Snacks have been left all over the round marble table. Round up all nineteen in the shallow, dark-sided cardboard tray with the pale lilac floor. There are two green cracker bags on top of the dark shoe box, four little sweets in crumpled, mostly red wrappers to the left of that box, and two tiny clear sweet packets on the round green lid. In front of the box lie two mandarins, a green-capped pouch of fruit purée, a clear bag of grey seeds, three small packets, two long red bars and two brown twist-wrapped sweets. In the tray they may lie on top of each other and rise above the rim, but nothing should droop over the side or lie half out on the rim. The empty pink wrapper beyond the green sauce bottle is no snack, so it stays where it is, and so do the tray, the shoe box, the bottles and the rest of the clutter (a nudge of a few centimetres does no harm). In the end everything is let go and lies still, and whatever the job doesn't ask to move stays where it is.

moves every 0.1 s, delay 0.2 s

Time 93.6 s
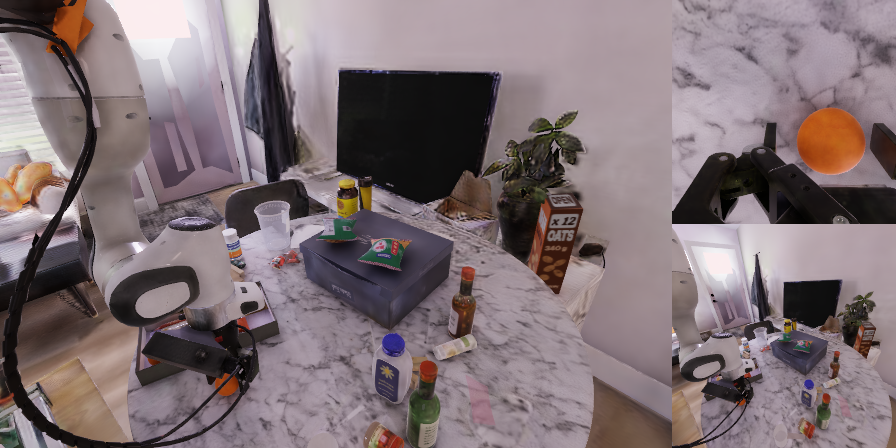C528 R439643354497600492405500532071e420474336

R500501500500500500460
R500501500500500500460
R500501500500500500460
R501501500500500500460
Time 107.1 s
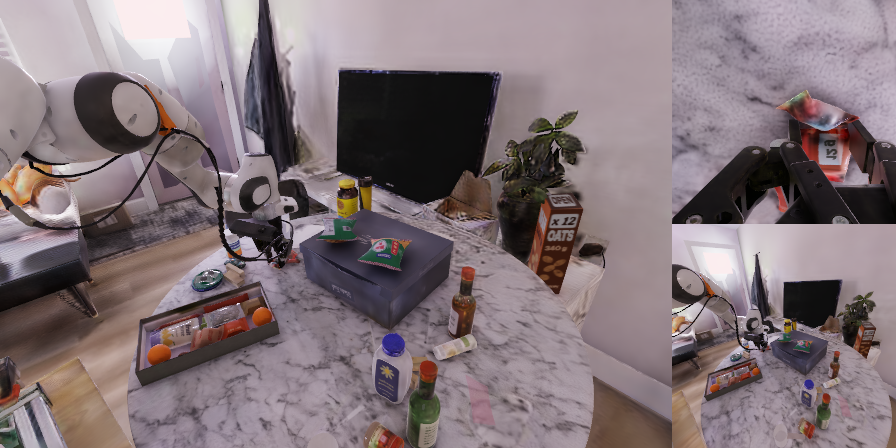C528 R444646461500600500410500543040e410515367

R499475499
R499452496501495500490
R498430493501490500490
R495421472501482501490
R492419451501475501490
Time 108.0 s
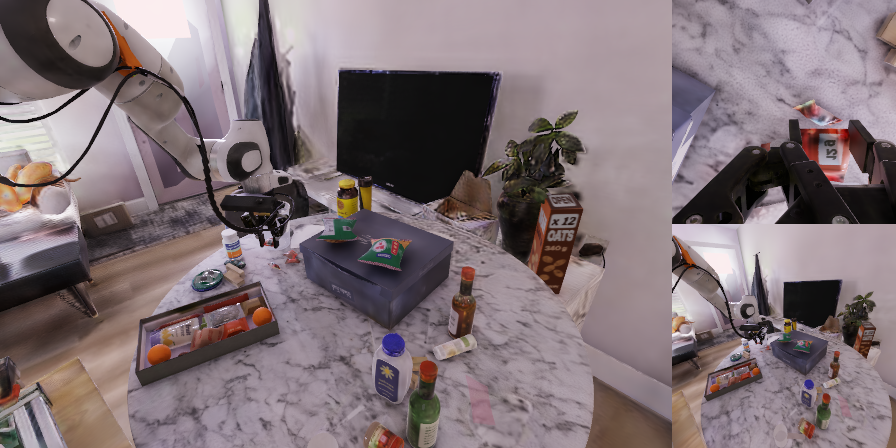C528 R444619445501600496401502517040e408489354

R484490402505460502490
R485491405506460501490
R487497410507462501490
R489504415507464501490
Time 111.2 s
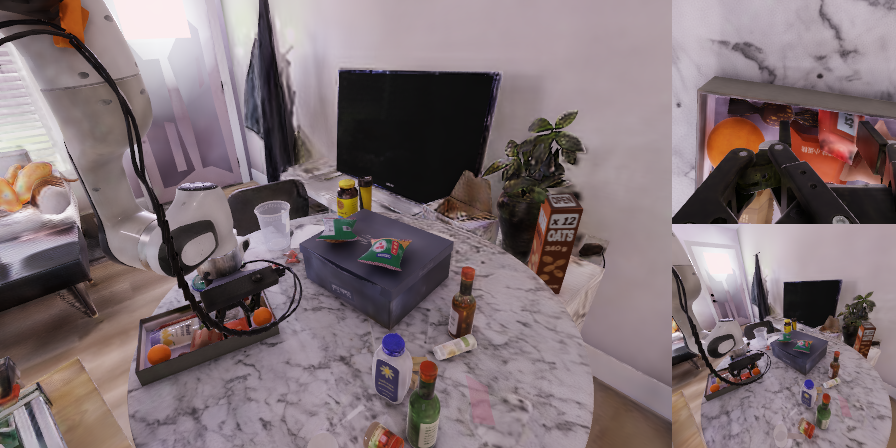C528 R436638386500600499417500444053e415474339

R499495500
R499496499
R499496498
R499496498
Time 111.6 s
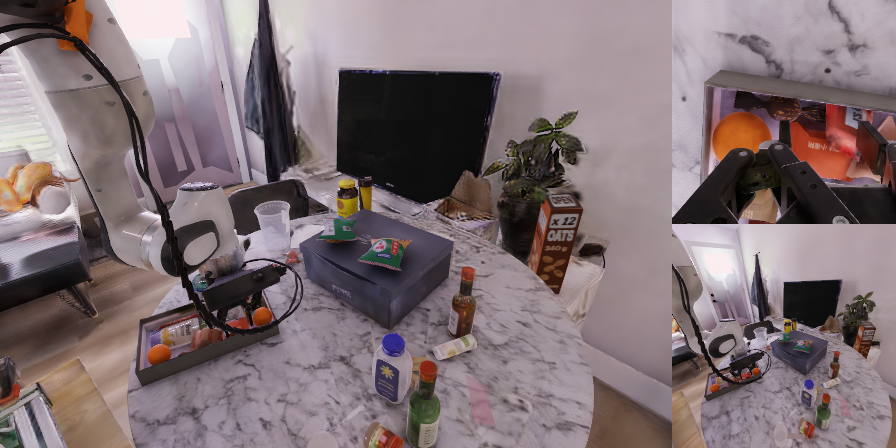C528 R436638388500600500418500443053e415474340

R499496498
R499496498
R499497497
R498498496
R498499496
R499499497
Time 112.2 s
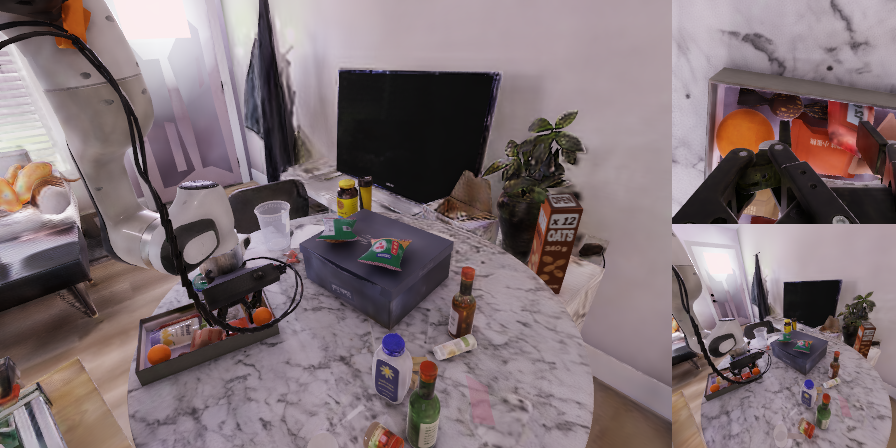C528 R436637388500600501418501443053e415474339

hold
hold
hold
hold
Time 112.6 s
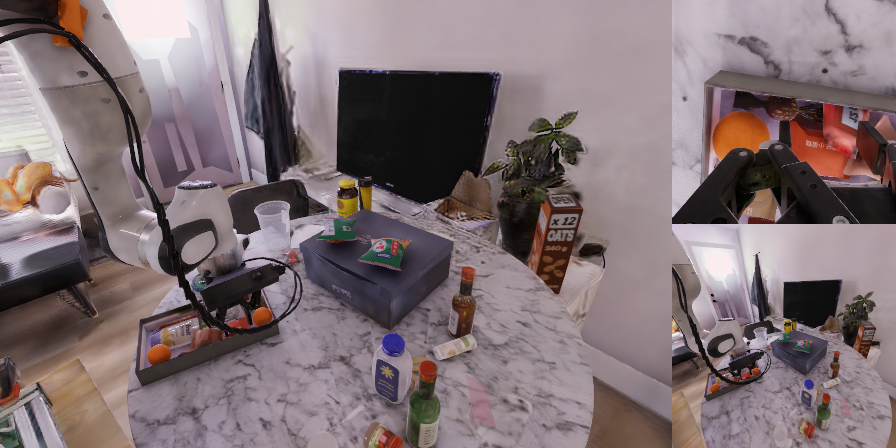C528 R436637387500600501418501443053e414473338

hold
R500488500
R500476500
R501462518
R503451537499498501500
R505458563
R508469584499497500500
R509486596499497500500
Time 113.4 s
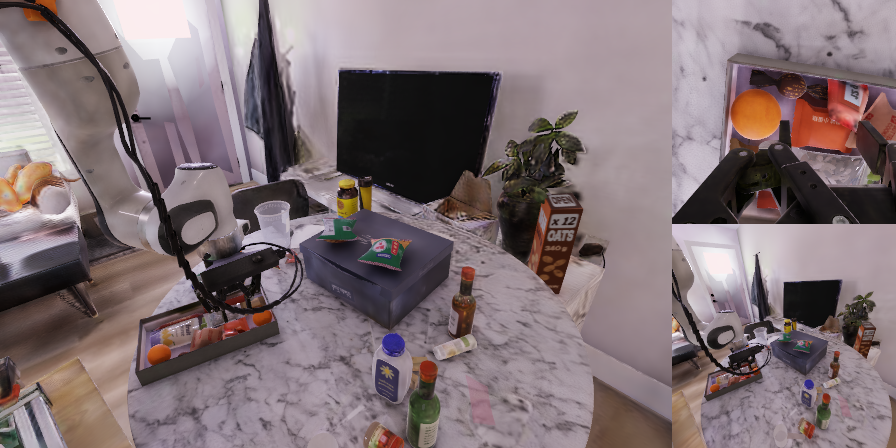C528 R436625395500600501418500442053e412469334

R510502602498497500500
R512515605497498499479
R514523606497498499479
R515531604497499499482
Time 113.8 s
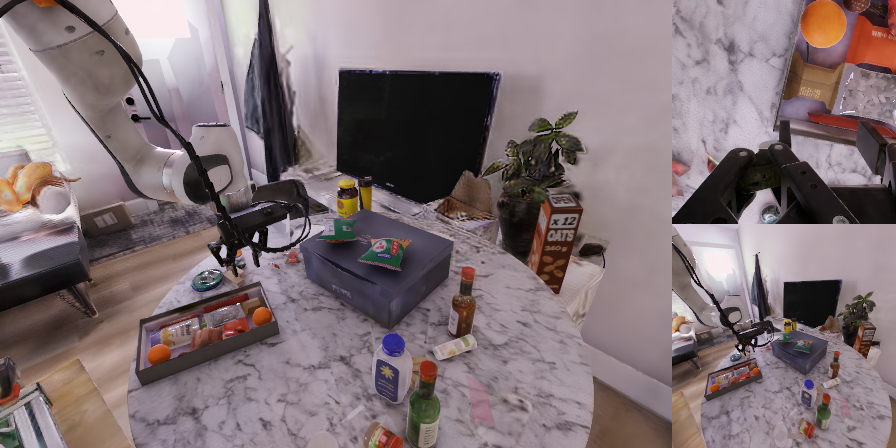C528 R438616421499600503422501438050e411473338

R515535602497499499492
R514542581497500498500
R513546562497501498500
R510541538497501497500
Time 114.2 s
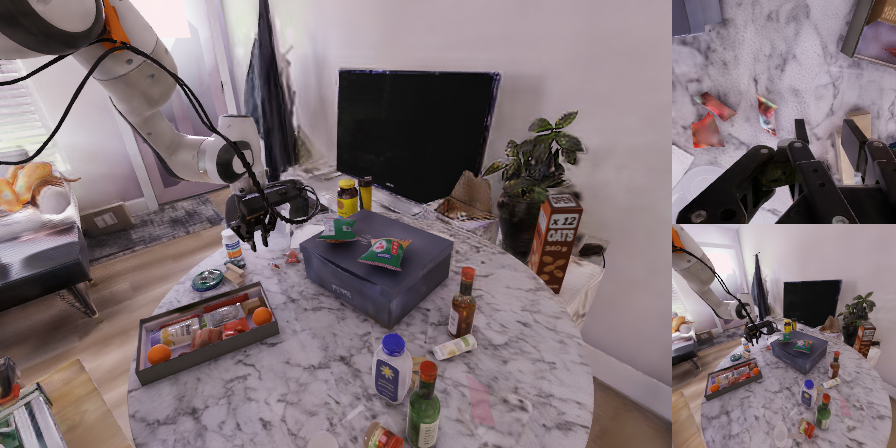C528 R440619448498600502424500435032e414486351

R508531523497502497500
R507521513498502497500
R506513509498502497500
R505511506498502497500
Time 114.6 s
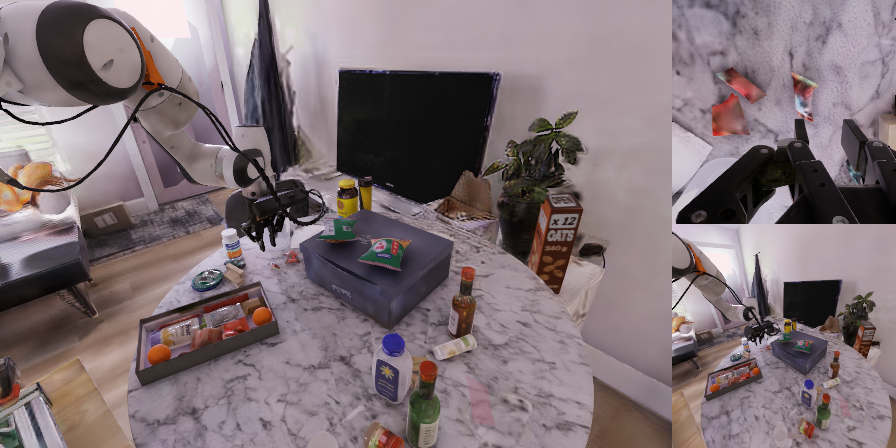C528 R442626456498600502425499434032e415497358

R504511504498502497500
R503512504498502498500
R502510503
R502506503
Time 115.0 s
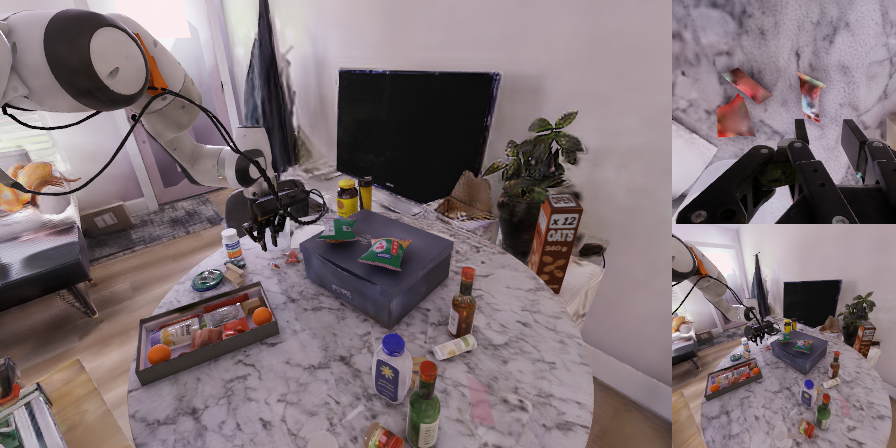C528 R443628457499600501424500435032e416499359

R502501502
R501498501
R501497499
R500497498
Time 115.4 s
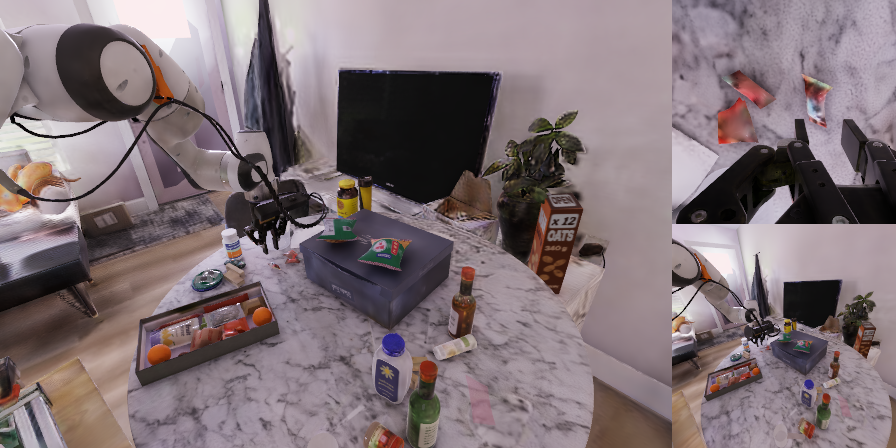C528 R443630458500600500423500436032e416501360

R500498497
R500498497
R500498497
R500498497
R500498497
R499498497
R499498498
R499498498
R498506497500498500500
R497515496500495500500
R497524496500492500500
R497530499501489500500
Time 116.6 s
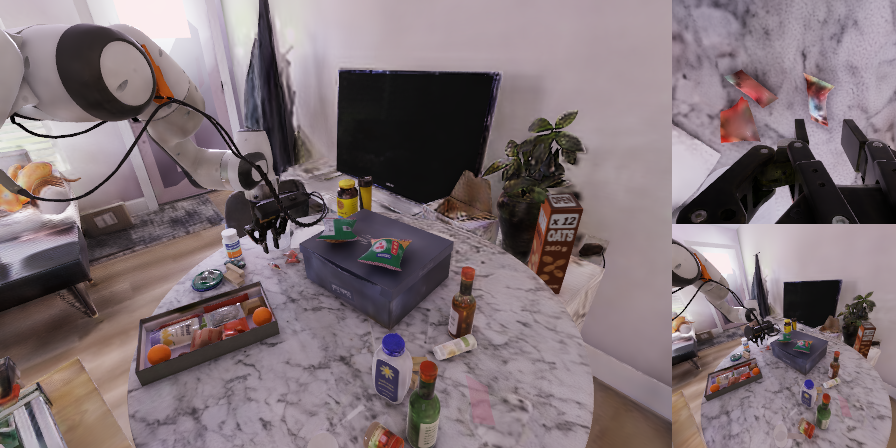C528 R443630457500600499424500436032e416502361

R498534503502490500500
R499535507503492500500
R500531509503494501500
R500527511504496501500
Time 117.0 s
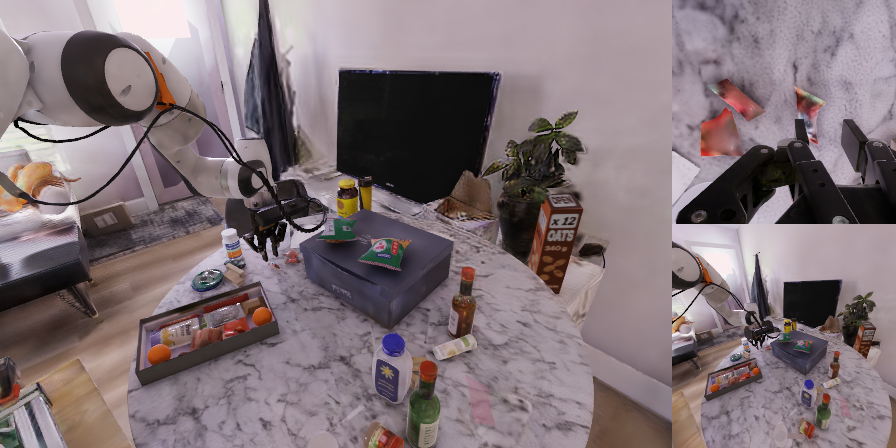C528 R442636454501600497428498431032e416504361

R501522514504496501500
R501519515504497501500
R502516516504497501500
R502515515505497501500
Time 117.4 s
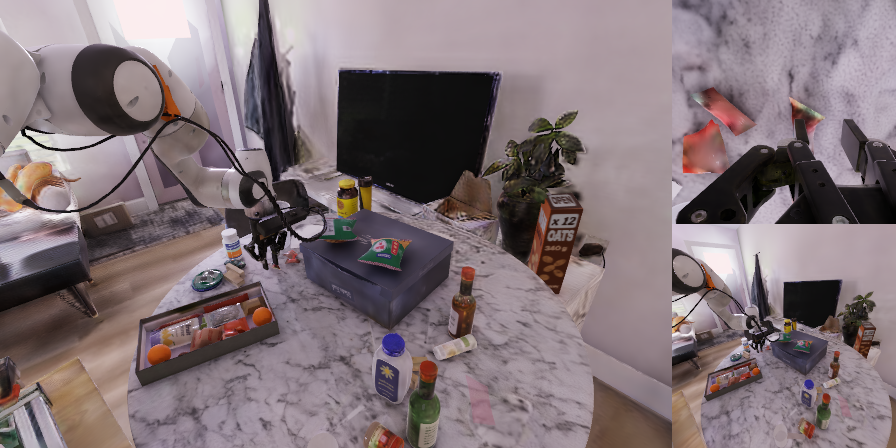C528 R442641453500600496429497430032e416507363

R501514514504497501500
R501513513504497501500
R501512514504497501500
R501510514504497501500
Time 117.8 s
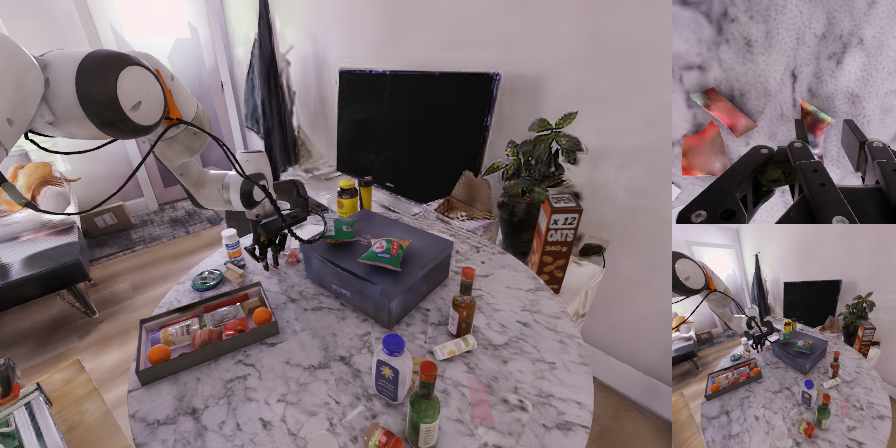C528 R442643453500600496429498429032e416508363

R501510514504497501500
R501510514504497501500
R501509512504498501500
R501507508503499501500
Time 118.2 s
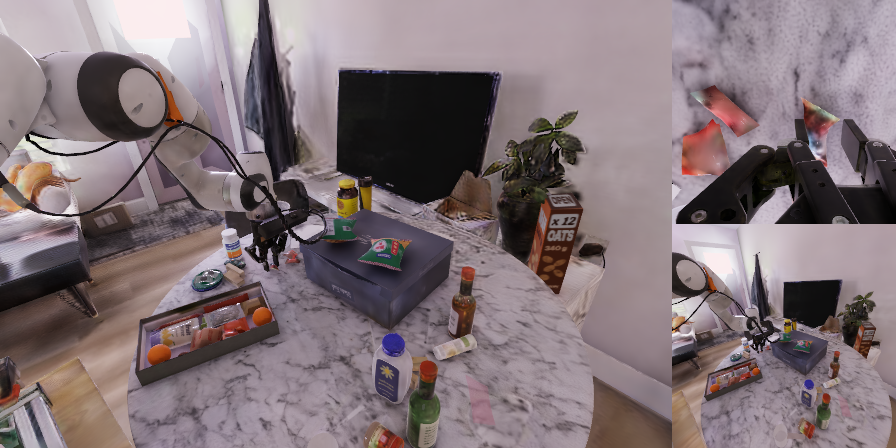C528 R442643455501600498430499428032e416509363

R502504504
R502500502
R500500500
R500500500
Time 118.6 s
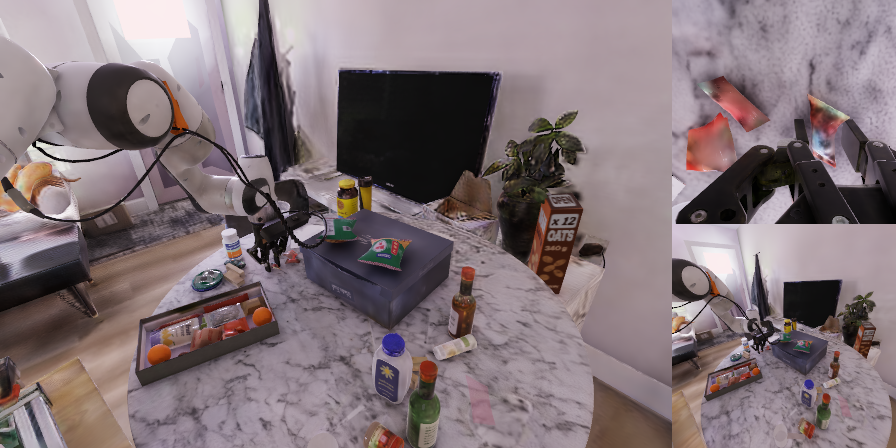C528 R442645457500600500431500428032e417511364

hold
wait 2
R499500498
R499500498500500500468
R499500498500500500468
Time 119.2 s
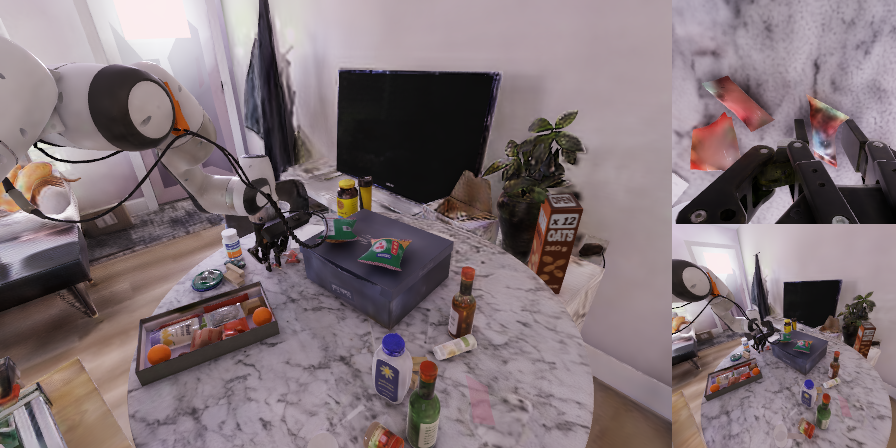C528 R443645457500600500431500427032e417512364

R499501498499500500471
R499501497499500500478
R499501497499500500478
R499501497499500500478
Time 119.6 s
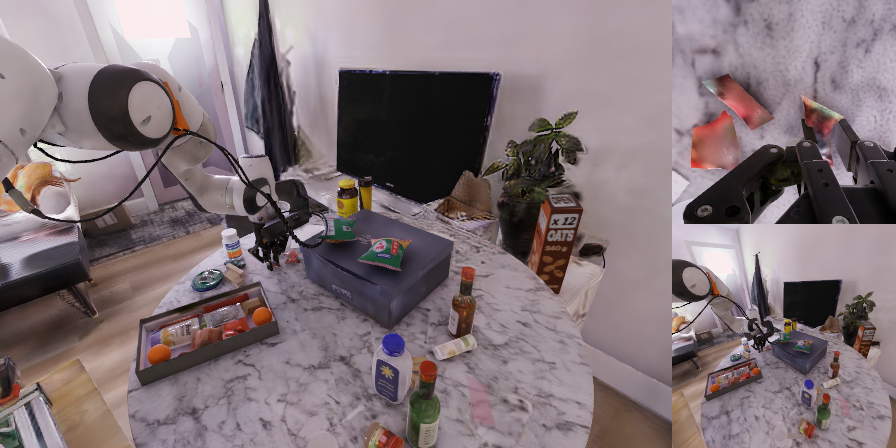C528 R443645458500600500431500427022e417511364

R499501497
R499501497
R499501497
R499501497
R499501497
R499501497
R499501497
R499501497
R499501497
R499488498
R499476498
R497453494499506500490
R496430491500512500490
R487415473500523499490
R479409455500532499490
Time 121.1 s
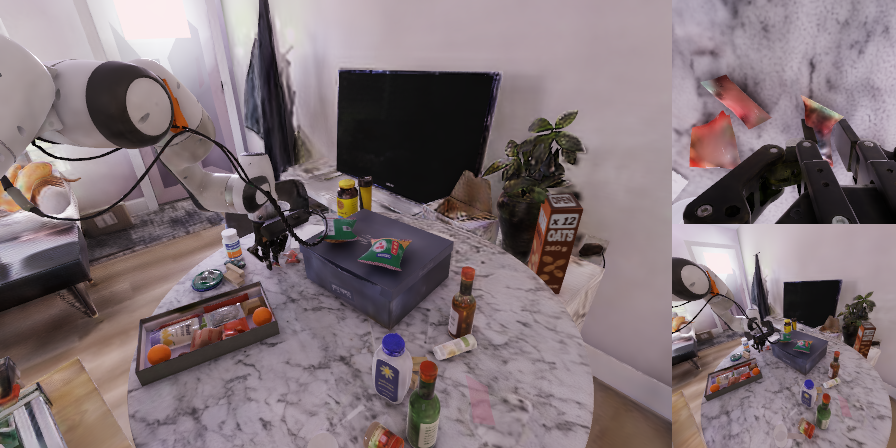C528 R442641457500600500429499429022e416506362

R469425431500539499490
R461442414500544500490
R458462405501548500490
R458475403502551499490
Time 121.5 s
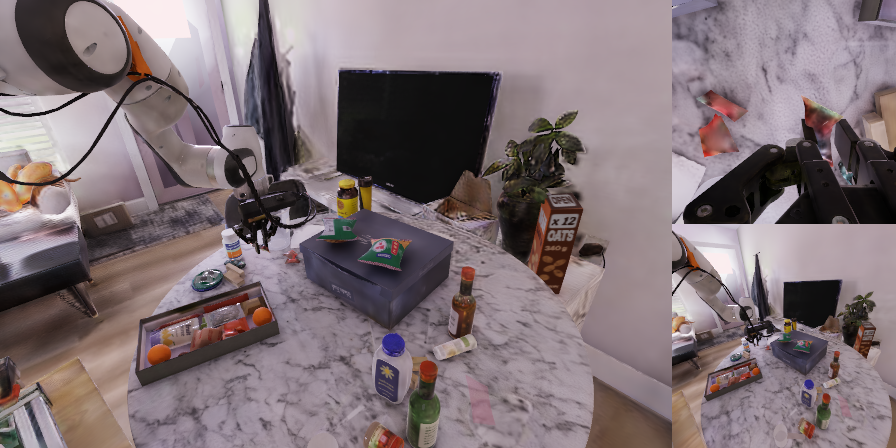C528 R436622445500600498410499456022e410488353

R459481404503552498490
R460482406504552498490
R459482409505551498490
R459482411505550499490
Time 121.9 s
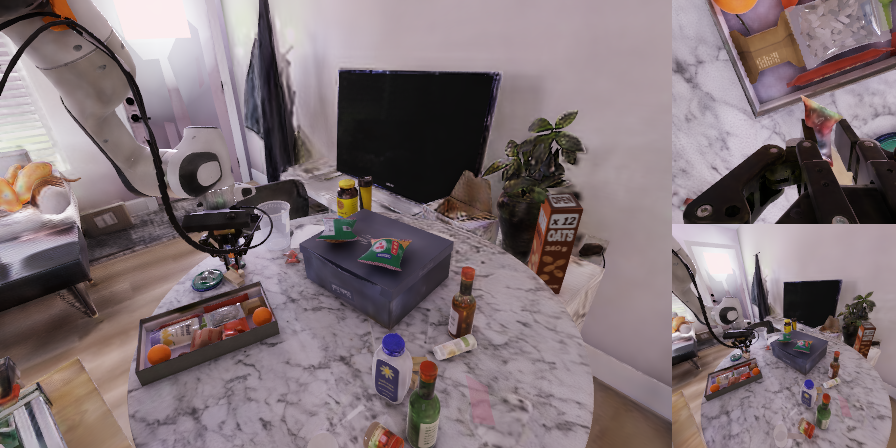C528 R423620417500600495400500503022e402473340

R460491415505547499490
R461501419506545499490
R469520438506537500490
R477535457505530500490
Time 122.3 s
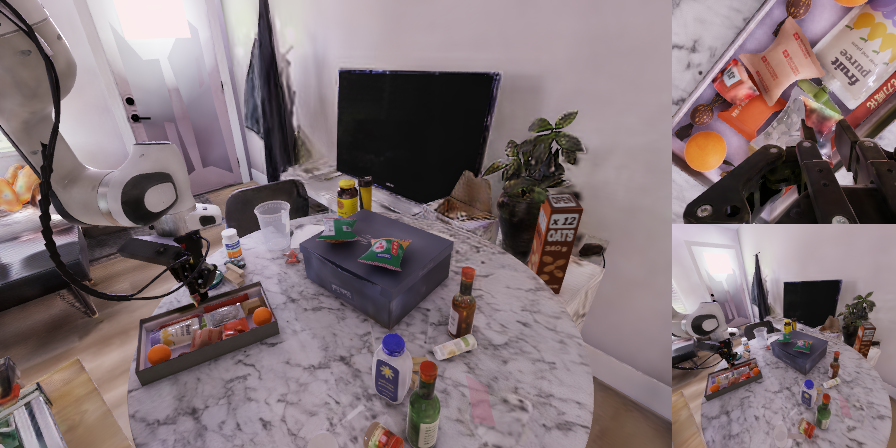C528 R411622390501600495412503548022e397465331

R489535480505520500490
R497534498504513499490
R503526509504508499490
R504520513503506499490
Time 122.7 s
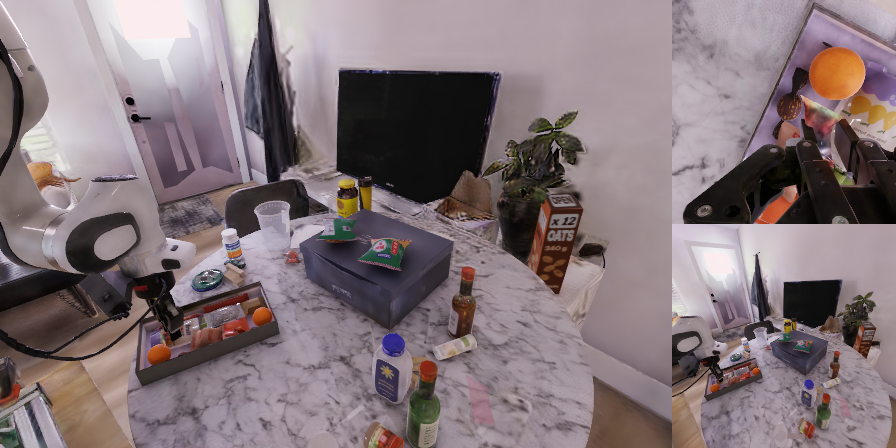C528 R404632375500600496424502565022e395466332

R503510517504505500490
R502504519504504500490
R501499519504504500490
R502497518504504500490
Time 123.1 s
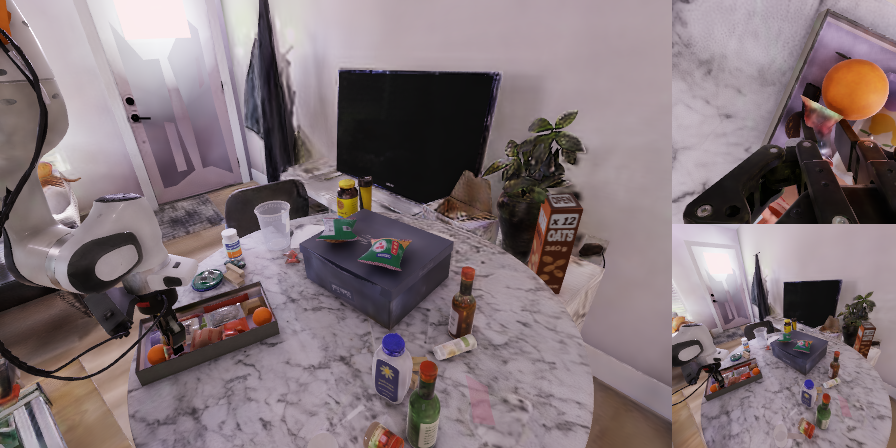C528 R405638374500600496425503567022e396470339

R501496517504504500490
R501497516504504500490
R501497513503503500514
R501499508502502500513
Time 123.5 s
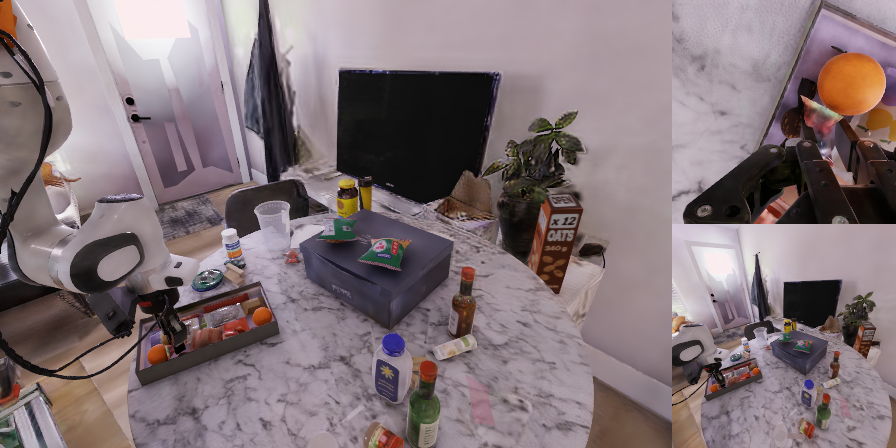C528 R405638377500600498426502568022e396471339

R501500504501501500513
R500500501501501500506
hold
hold
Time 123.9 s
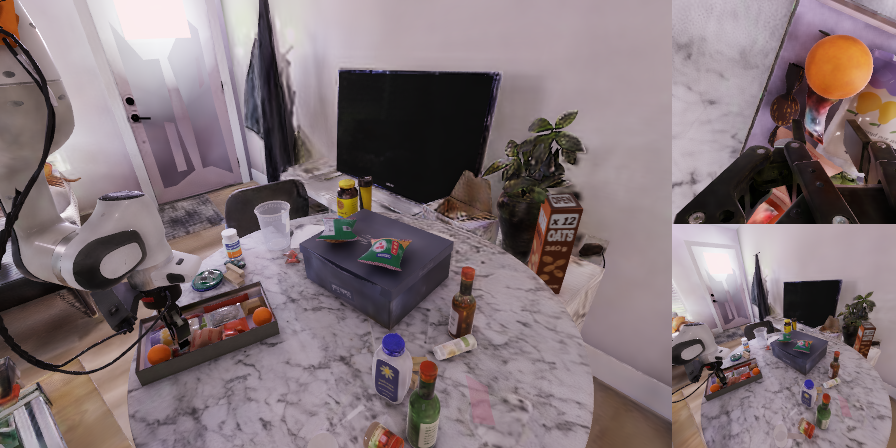C528 R405637379500600500428500569035e397471339

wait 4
R500488499
R500477499
R507461513499505500500
R513447524498510501500
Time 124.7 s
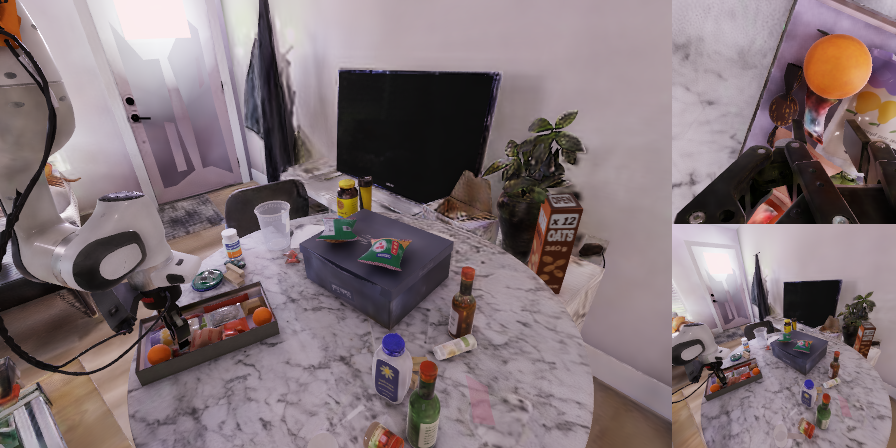C528 R406637380500600500428500569035e396470338

R521450546498518502500
R527458564498524503500
R534473574497530503500
R539487579496534503500
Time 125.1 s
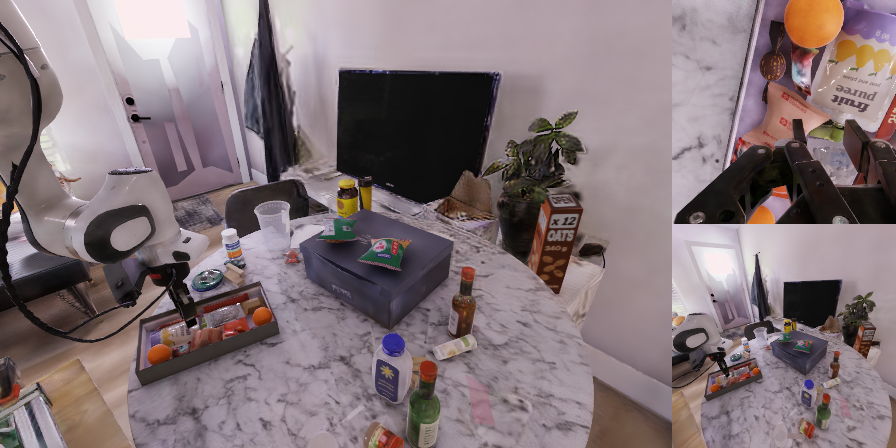C528 R412625391500600501440499580035e395467333

R541498582496537503513
R542506584495539503513
R543510585495540503511
R543511587495541504500
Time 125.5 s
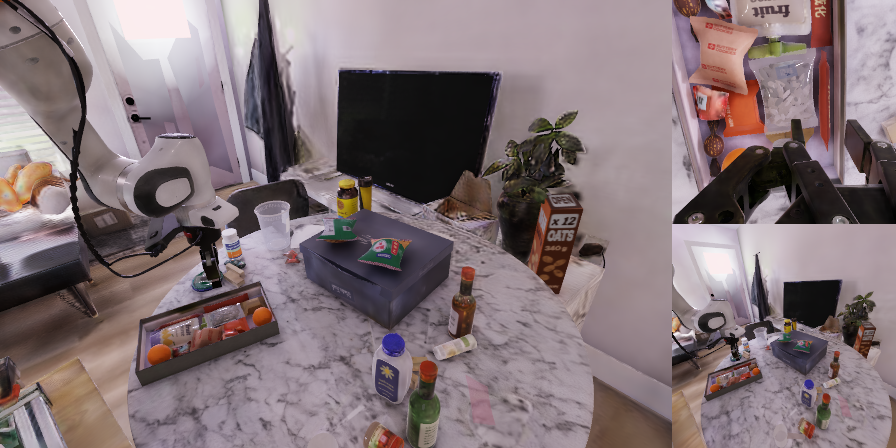C528 R424619414497600502475497597046e397471338

R543510588496540504500
R544508590497540504500
R544508590497538503500
R543508591498536503500
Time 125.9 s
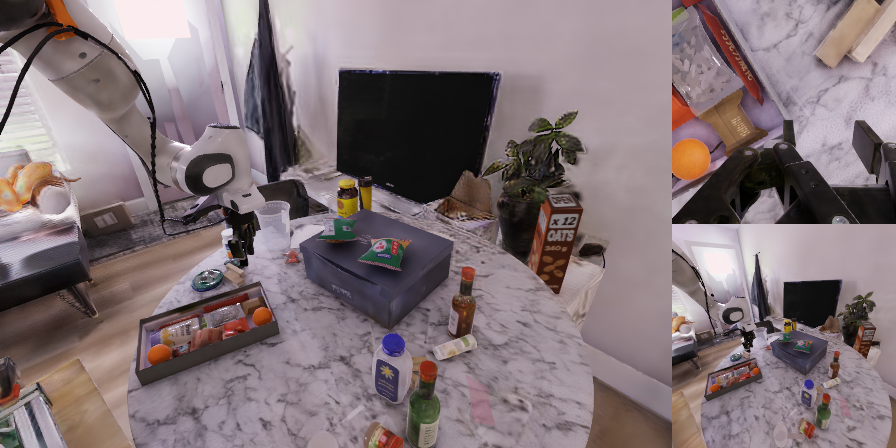C528 R436621438494600503518498598048e400484352

R540513588498531503500
R538518584498528502500
R528526566498520502500
R520529552498513501500
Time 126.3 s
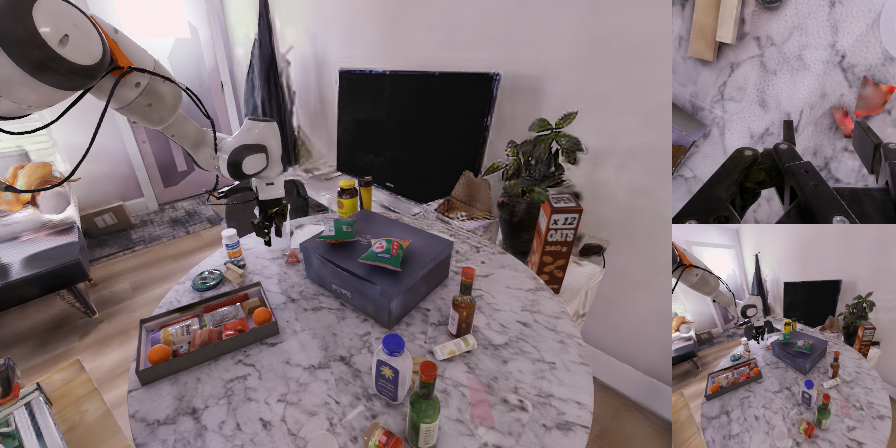C528 R449623461492599506552499585048e405502362

R508520535498506500500
R500511522
R496501514
R495495509
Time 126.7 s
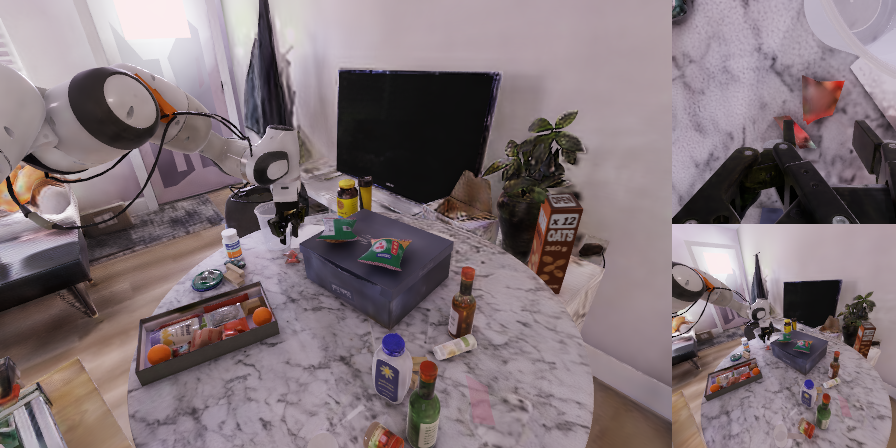C528 R455631471492599507562499578048e411519367

R497492505
R498493502
R499495501
R499498501
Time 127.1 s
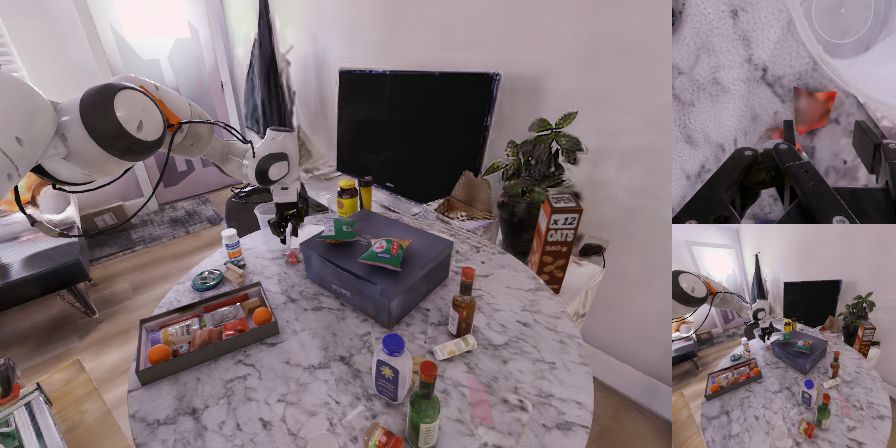C528 R454631473492599507562500578048e411522368

hold
hold
hold
hold
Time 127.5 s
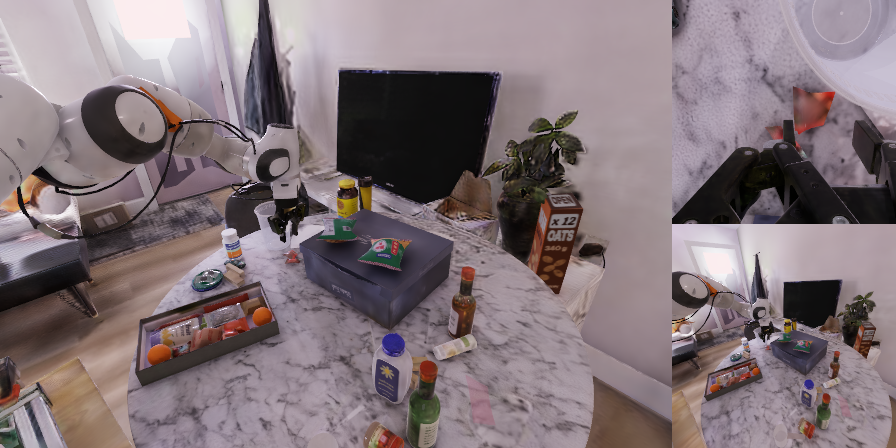C528 R454630474492600505562501579048e412523368

hold
R499498499
R499498499
R499498499
R499498499
R500505500501501500506
R500511501501501501506
R501517501
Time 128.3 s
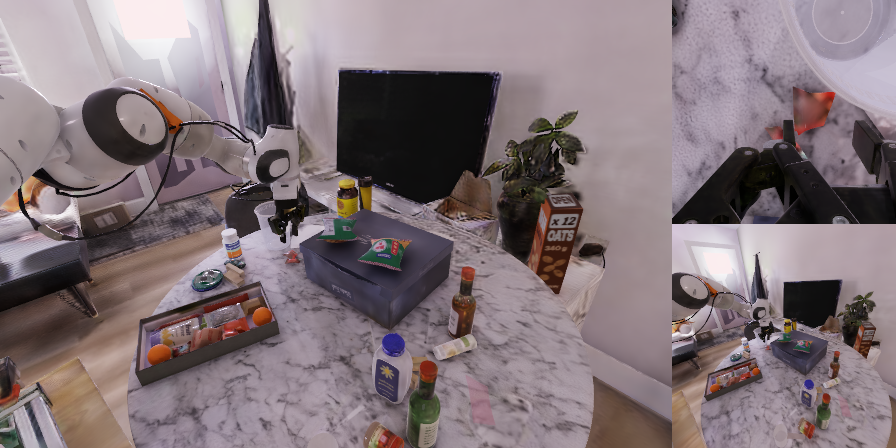C528 R454630474492600505562501579049e412524368

R501522502502502501500
R502525503502502501500
R503526506503503501500
R504524508504502501500
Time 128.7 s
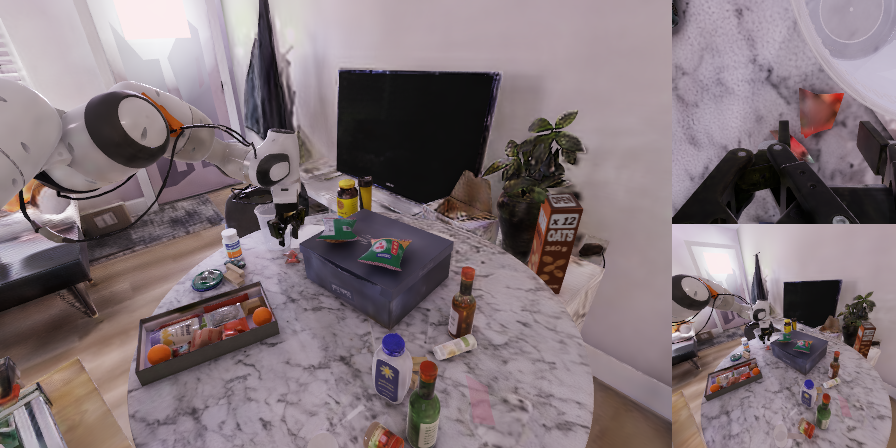C528 R454635472491600504563503578054e412526368

R504522509504501500500
R504519510504501500500
R503517510504501500500
R503514510504501501500
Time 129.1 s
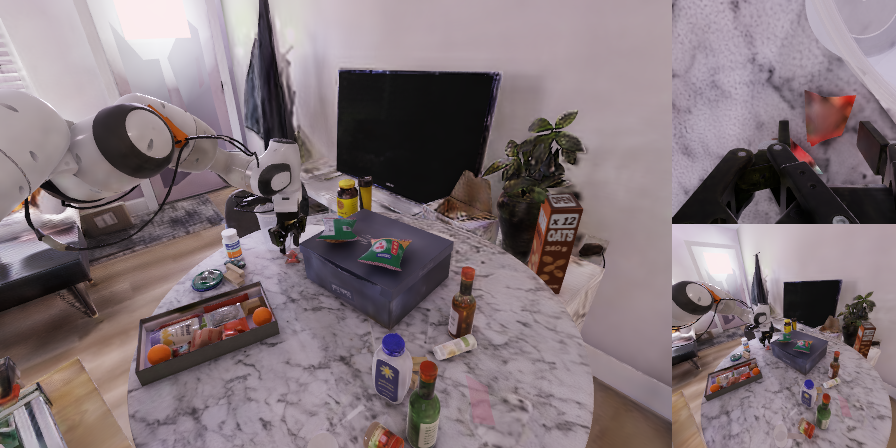C528 R454641472491600504564503577054e412530369

R503512510504501501500
R503510509504501501500
R503509509504501501500
R503507509504501501500
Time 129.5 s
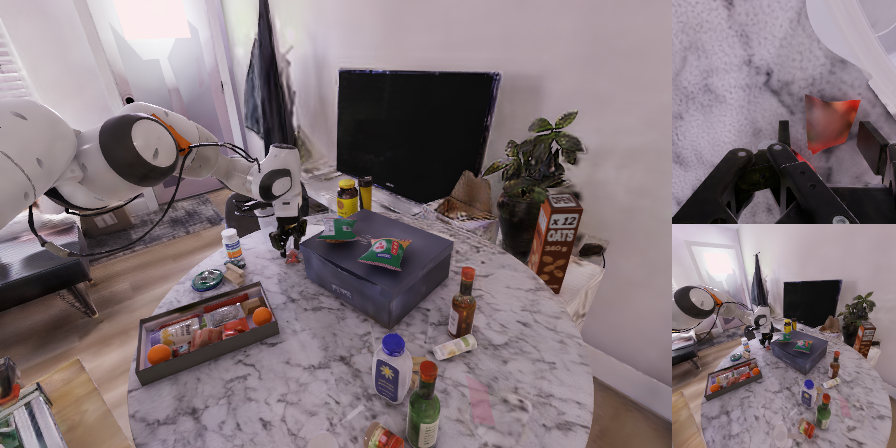C528 R454644472491600504564503577054e413533369

R502506509504500501500
R502504509504500501500
R502504508504500501500
R503504508504501501500
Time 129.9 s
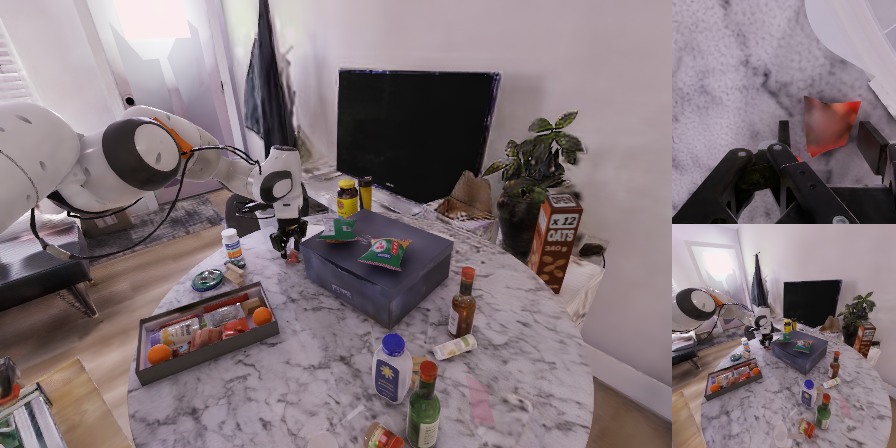C528 R454644472491600504564503577054e413534369

R503504507504501501500
R503504506503500500500
R502503504
R500501502
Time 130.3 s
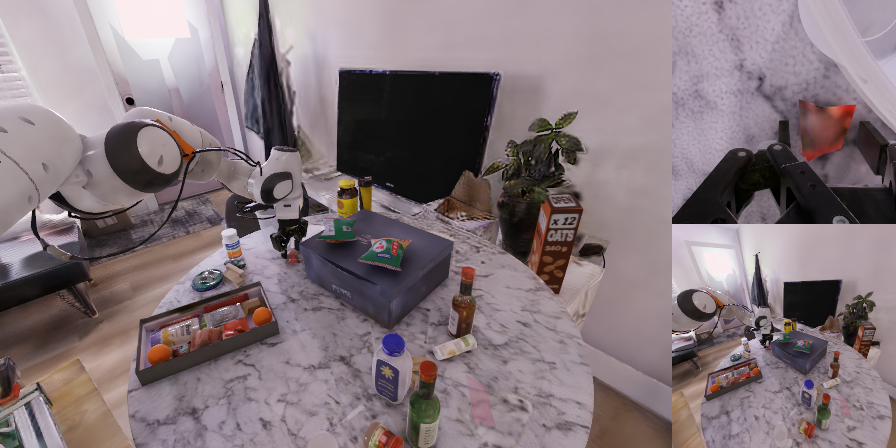C528 R454645473491599506565501576054e414535369

hold
hold
hold
hold
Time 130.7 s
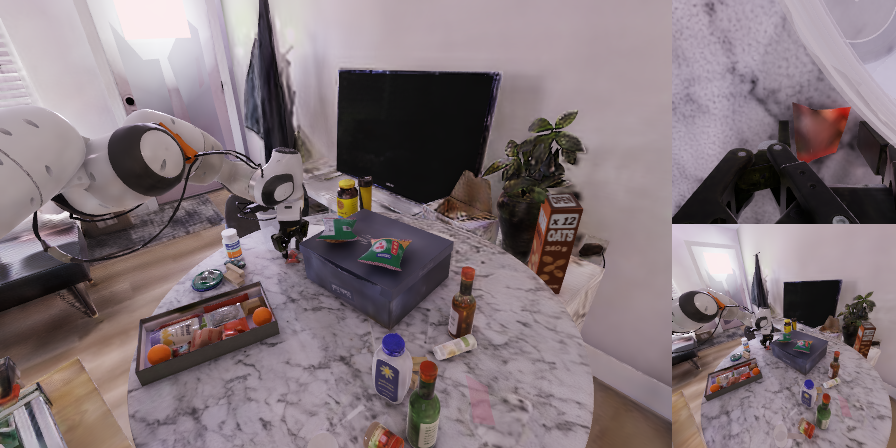C528 R454645474491599508565500576054e414536368

hold
R501500499500499500460
R501500499500499500460
R501500499499500500460
R501500499499500500460
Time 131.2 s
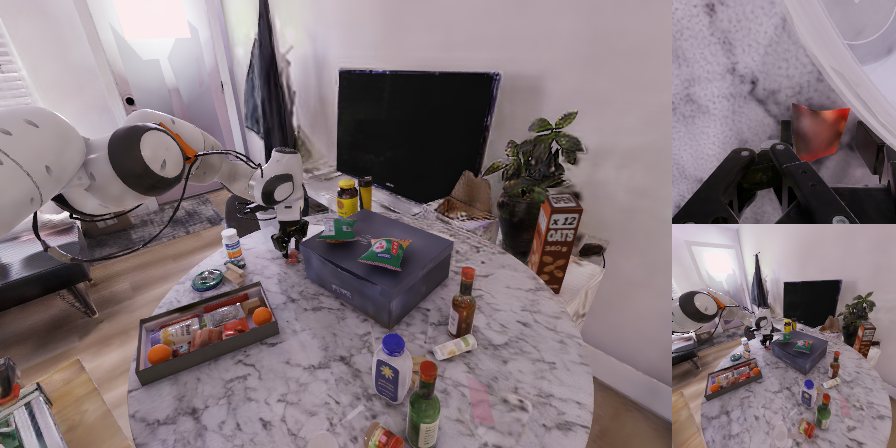C528 R454645474491599508564500577041e414536368

R500500499499500500462
R500500499499500500462
R500487499500500500462
R500474499
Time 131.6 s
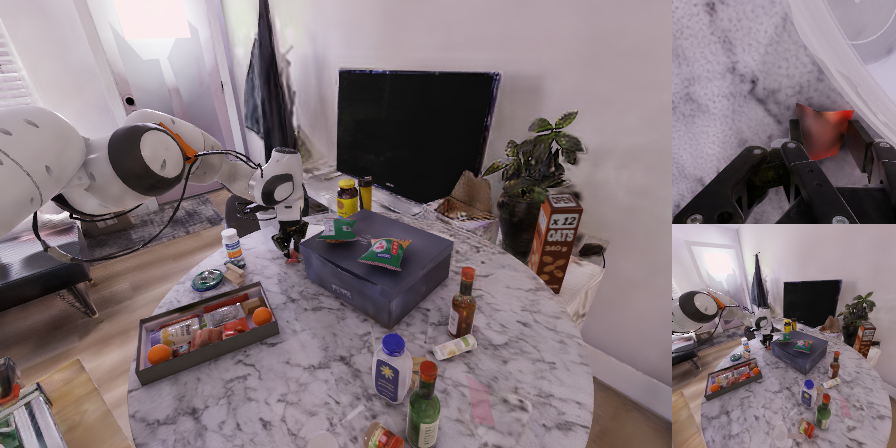C528 R455645474491599508564500577039e414534368

R497450494
R494429487
R480422463497497500490
R467422441496494500490
R452442416495490500490
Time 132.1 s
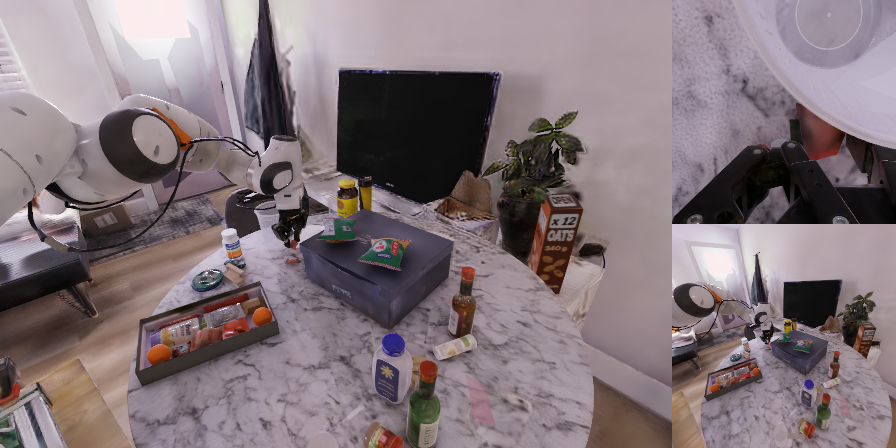C528 R455631477492599510563497577039e411524367

R442463395494488500490
R438494370490487500490
R438520349488486499490
R438531339487485498490
